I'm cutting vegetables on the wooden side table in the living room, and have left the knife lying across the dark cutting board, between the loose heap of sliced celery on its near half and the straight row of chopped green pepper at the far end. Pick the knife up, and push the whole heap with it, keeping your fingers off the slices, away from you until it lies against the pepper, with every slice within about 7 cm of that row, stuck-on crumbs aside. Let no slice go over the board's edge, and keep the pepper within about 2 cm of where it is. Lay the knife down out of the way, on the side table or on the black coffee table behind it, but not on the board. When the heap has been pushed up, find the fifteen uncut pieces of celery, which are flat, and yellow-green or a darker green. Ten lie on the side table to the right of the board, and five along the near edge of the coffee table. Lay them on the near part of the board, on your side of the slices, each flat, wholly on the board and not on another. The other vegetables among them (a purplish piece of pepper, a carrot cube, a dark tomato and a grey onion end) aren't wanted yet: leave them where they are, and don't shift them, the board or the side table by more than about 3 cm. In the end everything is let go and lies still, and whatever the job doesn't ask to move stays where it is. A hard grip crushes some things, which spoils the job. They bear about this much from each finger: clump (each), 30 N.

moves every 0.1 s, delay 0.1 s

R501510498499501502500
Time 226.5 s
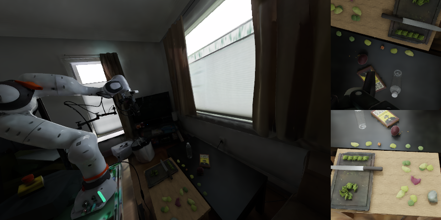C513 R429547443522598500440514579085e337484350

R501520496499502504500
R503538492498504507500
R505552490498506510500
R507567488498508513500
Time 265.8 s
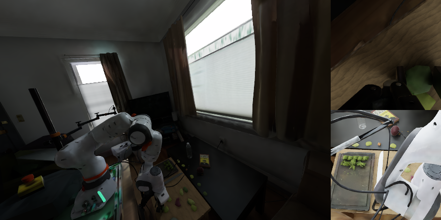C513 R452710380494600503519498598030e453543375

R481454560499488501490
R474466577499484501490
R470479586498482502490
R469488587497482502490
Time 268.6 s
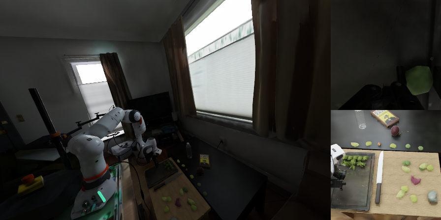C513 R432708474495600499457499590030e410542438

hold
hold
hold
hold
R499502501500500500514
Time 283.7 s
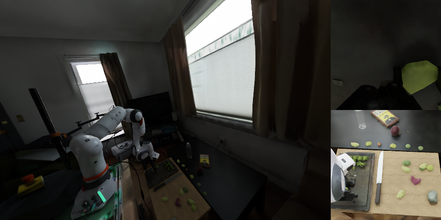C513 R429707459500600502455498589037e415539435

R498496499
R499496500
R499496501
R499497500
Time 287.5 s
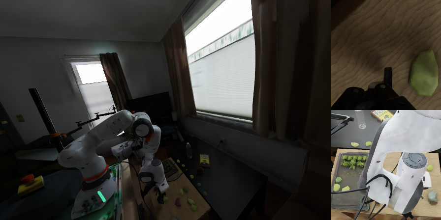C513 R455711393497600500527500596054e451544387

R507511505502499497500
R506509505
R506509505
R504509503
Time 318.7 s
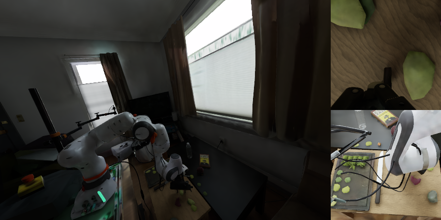C513 R491714404499600499401500517054e453548384

R499499500501500500460
R499500500501500500460
R499500500500500500460
R499500500500500500470
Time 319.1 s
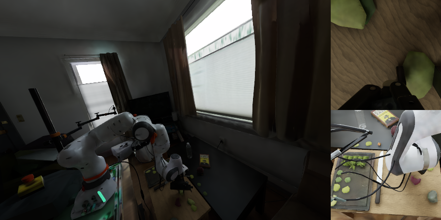C513 R492713404499600500401499517030e453548383

R498500500500500500471
R498500500500500500471
R498500500500500500471
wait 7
R498499500
R499487500
R499474500
R486458509500506500490
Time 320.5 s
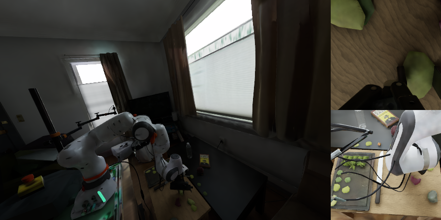C513 R490713404499600499401499517030e452545384

R476444517500511499490
R455451529499520499490
R437463538499527499490
R426477542498532499490
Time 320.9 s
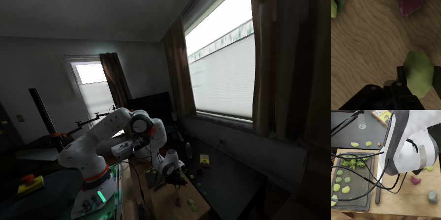C513 R480703411498600501405498530030e448537391

R423485543497533498490
R427488541497534498490
R431489540497535497490
R435488540498535497490
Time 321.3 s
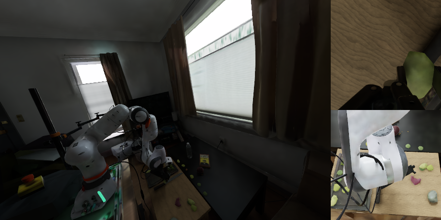C513 R454702427496600500419497559030e438533410

R435488542498535497490
R434489544499535498490
R434490545499535498490
R437495544499534498490
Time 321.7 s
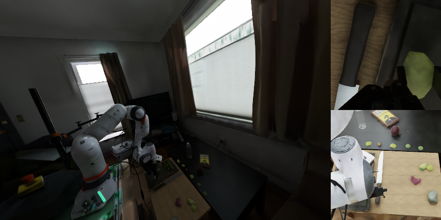C513 R430701440496600499443499582030e424532426

R441501543499532497490
R462513531500524497490
R481524522501516497490
R500529513501511497490
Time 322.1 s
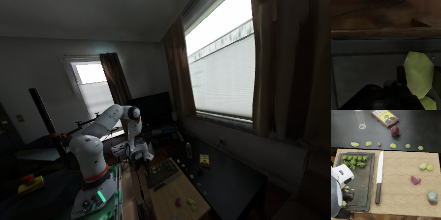C513 R412702450496600498462501593030e412534436

R511530507501508498490
R514522506501506498490
R513514508502505498490
R512508509502505498490
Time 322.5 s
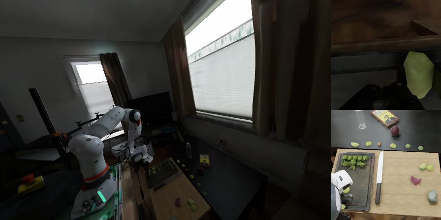C513 R412708450496600497466501594030e411539438

R511504509502504498490
R510503508501504498490
R510503508501504498490
R508503506501503498490
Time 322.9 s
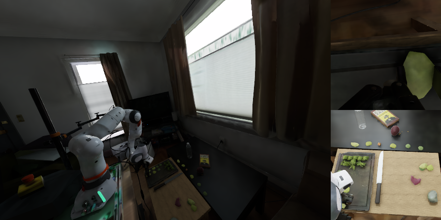C513 R413709451497600498467501594029e411541438

R505503503
R503502501
hold
hold
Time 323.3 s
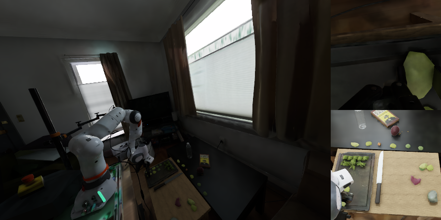C513 R415710452498600499469500595029e411541438

hold
hold
hold
R499499500500500500514
R499499500500500500509
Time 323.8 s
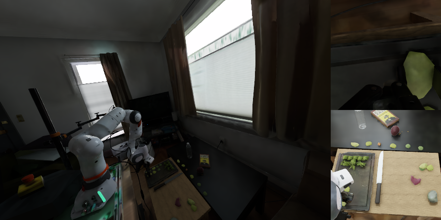C513 R415710452498600499469500595029e411541438

R500485499500500500540
R501471499500500500540
R519461486500497500537
R537454471499493501528
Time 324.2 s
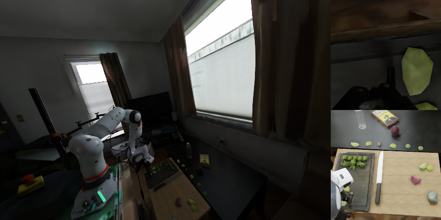C513 R416708452499600500469500595053e412540437

R558462455499490501518
R570472443499487502509
R575483437499486503500
R574489437499485504500
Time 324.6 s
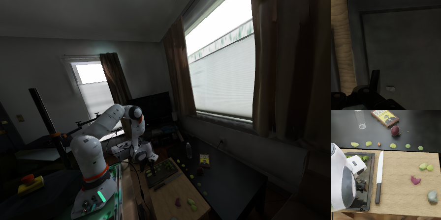C513 R437699439502600499461502592076e422532427

R571493440500484504500
R570494444500484504500
R571495448500484504500
R573495450499484504500
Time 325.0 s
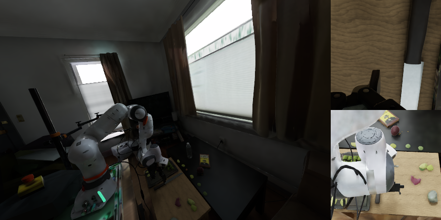C513 R460698420502600499450502586076e438530410

R575496450499483504500
R576496449500483503500
R577497448500483503500
R577499447500484503500
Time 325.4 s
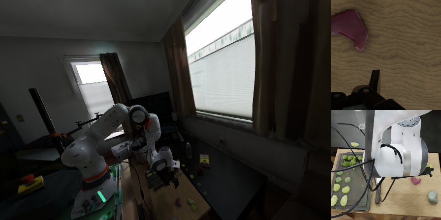C513 R480697406502600499440502580076e446530394

R574507451501484503500
R571514454501485503500
R551530469501488503500
R532542482501491502500
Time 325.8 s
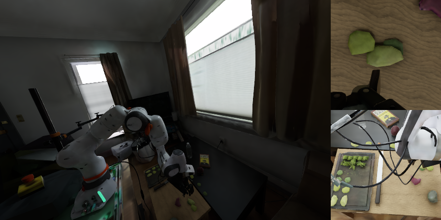C513 R504697387501600499430502571076e451535377

R514543496501494502500
R504539503501495503500
R502525504500496502500
R504513501500496502500
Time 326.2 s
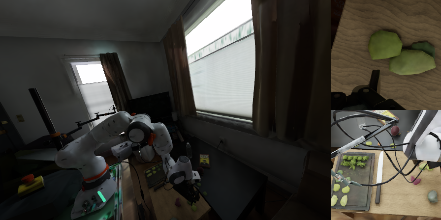C513 R507708386501600500428500569076e454544373

R504505499500496501500
R503501498500496501500
R501500498500496502500
R500501498500496502500
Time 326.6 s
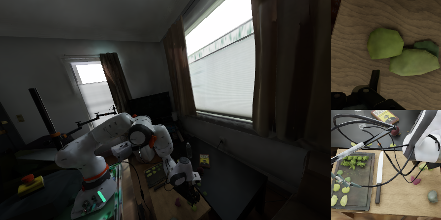C513 R508709386501600500427501569076e454547372

R500501498500497502500
R500501498
hold
hold
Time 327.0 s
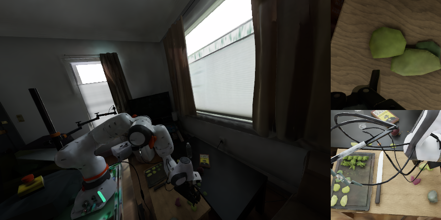C513 R508709386500600500426500567076e454547371

hold
hold
hold
hold
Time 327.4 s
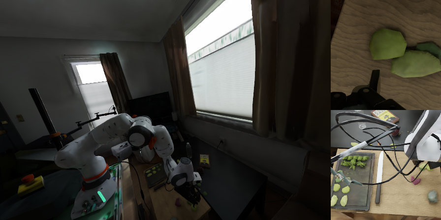C513 R508709386499600500426499567076e454547371

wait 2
R500506500
R500512501
R500516501
R500517501
R501513501
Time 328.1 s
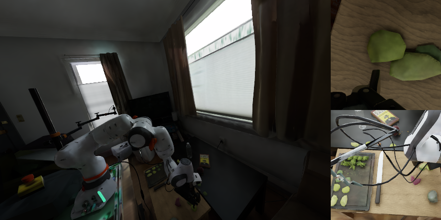C513 R507712386499600500426499567076e455549371

R502508501
R503503501
R503501501
R502500501
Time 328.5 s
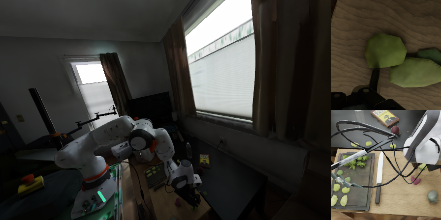C513 R507714386499600500426499567076e455552371

hold
hold
hold
hold
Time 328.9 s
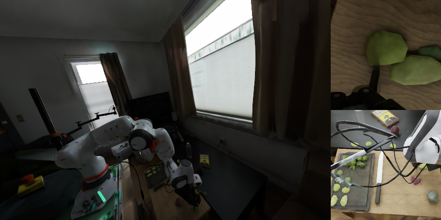C513 R508714386499600500426499567076e455552371

hold
hold
hold
hold
hold
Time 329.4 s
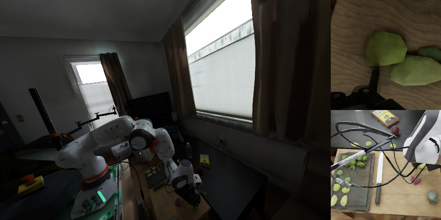C513 R508714386499600500425499567076e455552371

hold
hold
R501500501500501500460
R501500501500501500460
R501499501500501500460
